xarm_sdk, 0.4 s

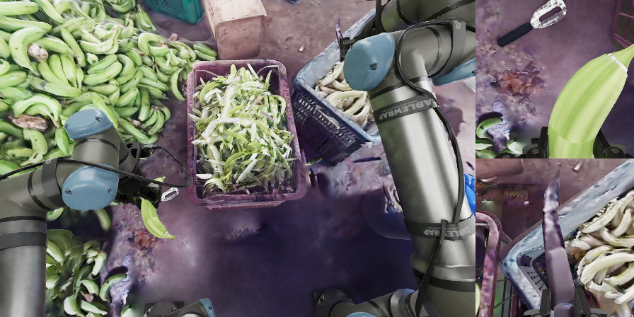R 744 -299 447, 37 1 -93, 5 -100 0, 24. L 386 295 259, -38 -9 -92, 2 -100 9, 42. Camera 292 53 925, 32 -5 -95, -6 -100 3
right.set_servo_cartesian([743.7, -298.6, 446.7, 179.8, -21.9, 2.8])
right.set_gripper_position(235)
left.set_servo_cartesian([386.4, 295.3, 259.4, 174.4, 22.4, -0.9])
left.set_gripper_position(407)

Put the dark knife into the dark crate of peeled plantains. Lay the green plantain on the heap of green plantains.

right.set_servo_cartesian([744.3, -299.1, 445.5, 179.8, -21.7, 2.7])
right.set_gripper_position(0)
left.set_servo_cartesian([404.7, 316.9, 254.1, 176.2, 20.3, -5.9])
left.set_gripper_position(24)
